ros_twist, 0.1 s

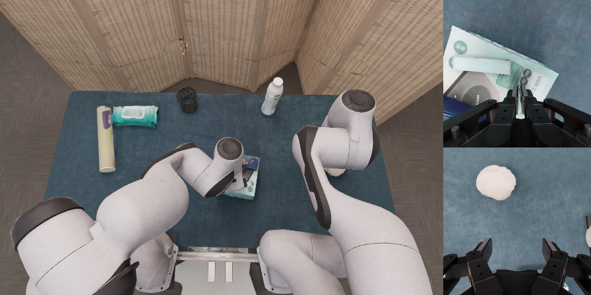R 316 -355 289, -2 -14 -99, -98 18 0, 66. L 263 -34 131, 0 0 -100, -26 97 0, 5. Camera 28 -9 1103, 35 0 -94, 1 -100 1

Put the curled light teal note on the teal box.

right_twist: {linear: {x: 0.000, y: 0.000, z: 0.000}, angular: {x: 0.00, y: 0.00, z: 0.00}}
right_gripper: {position: 0.066}
left_twist: {linear: {x: 0.001, y: 0.003, z: -0.002}, angular: {x: 0.00, y: 0.00, z: 0.00}}
left_gripper: {position: 0.024}
